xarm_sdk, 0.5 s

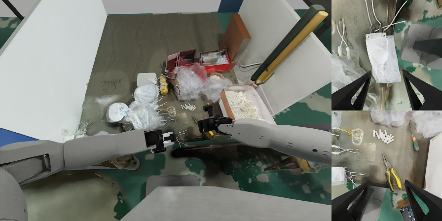R 451 -177 130, 41 11 -90, 25 -97 0, 85. L 355 96 68, 14 -15 -98, -98 -17 -12, 75. Base. Head 0 63. Camera 160 58 880, 45 0 -89, -1 -100 -1
right.set_servo_cartesian([451.3, -176.9, 130.2, 179.9, -25.2, 14.8])
right.set_gripper_position(798)
left.set_servo_cartesian([354.7, 95.8, 68.4, -173.3, -9.8, -81.1])
left.set_gripper_position(709)
base.move(0.0, 0.0, 0.0)
head.move(0.0, 62.7)

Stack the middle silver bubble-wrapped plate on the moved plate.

right.set_servo_cartesian([451.4, -177.2, 130.2, 179.8, -25.2, 14.8])
right.set_gripper_position(797)
left.set_servo_cartesian([401.3, 54.8, 88.0, -178.6, -10.4, -78.5])
left.set_gripper_position(713)
base.move(-0.1, 0.3, 0.0)
